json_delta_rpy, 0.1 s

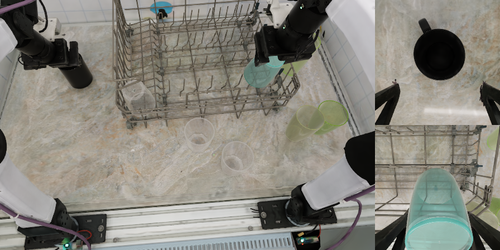R 319 -230 246, 22 5 -98, 6 -100 -4, 63. L 444 321 140, 40 2 -92, 4 -100 -1, 95. Camera -48 -4 686, 44 -4 -90, -8 -100 0

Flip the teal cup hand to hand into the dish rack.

{"right": {"position": {"x": 0.4, "y": 0.2, "z": -2.0}, "rotation": {"roll": -0.2, "pitch": 0.0, "yaw": 0.0}, "grip": 0.40}, "left": {"grip": 1.00}}
